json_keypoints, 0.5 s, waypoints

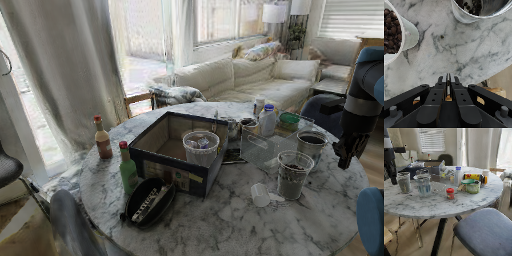R 285 -138 123, 0 0 -100, -17 -99 0, 4. Camera 107 520 520, 71 -53 -46, -61 -79 -3
{"arm": {"points": [285.8, -138.4, 243.0, 287.3, -126.2, 123.0, 283.3, -149.5, 122.9]}}

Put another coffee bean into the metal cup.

{"arm": {"points": [414.3, -206.6, 286.2, 415.6, -196.1, 166.3, 412.2, -215.8, 166.2]}}
